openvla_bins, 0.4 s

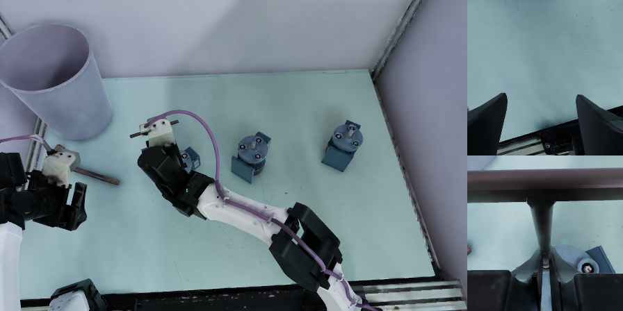R -185 -12 874, -34 -59 73, 93 -32 18, 7. L -380 127 775, 13 0 99, 96 26 -12, 70. Camera 926, 2 -47 -88

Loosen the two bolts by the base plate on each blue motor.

127 131 134 126 131 127 0 128 128 128 128 128 128 199
